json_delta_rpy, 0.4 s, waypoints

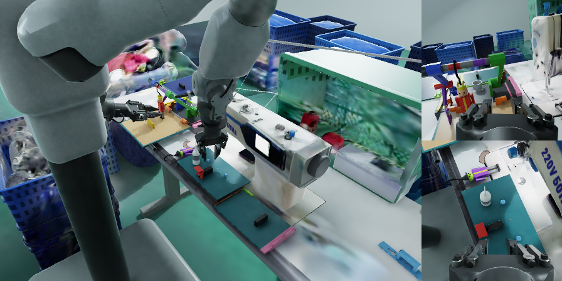R 336 -155 109, 13 25 -96, 93 -36 3, 33. L 345 184 113, 94 -12 -32, -17 -98 -12, 34. Camera -124 -763 711, 50 65 -58, 80 -61 0

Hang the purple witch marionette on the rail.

{"right": {"position": {"x": 6.2, "y": -88.8, "z": 3.6}, "rotation": {"roll": -2.5, "pitch": -4.2, "yaw": 25.3}, "grip": 0.36}, "left": {"position": {"x": -4.6, "y": -84.6, "z": 7.7}, "rotation": {"roll": 1.8, "pitch": 21.8, "yaw": -5.4}, "grip": 0.39}}
